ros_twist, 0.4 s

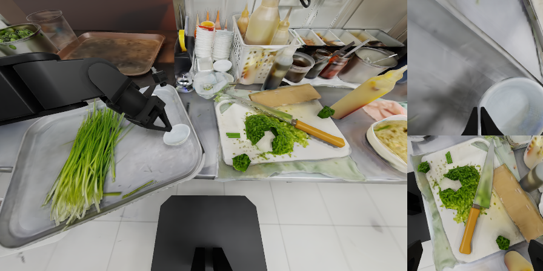R 419 -308 257, 17 55 -82, 96 -29 0, 99. L 414 128 45, -5 -52 -86, -49 -74 47, 3. Base. Camera 218 27 340, 50 0 -86, 0 -100 0

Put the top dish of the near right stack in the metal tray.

right_twist: {linear: {x: 0.000, y: 0.000, z: 0.000}, angular: {x: 0.00, y: 0.00, z: 0.00}}
right_gripper: {position: 0.099}
left_twist: {linear: {x: -0.033, y: 0.025, z: -0.027}, angular: {x: -0.06, y: 0.01, z: 0.03}}
left_gripper: {position: 0.000}
cmd_vel: {linear: {x: 0.000, y: 0.000}, angular: {z: 0.000}}
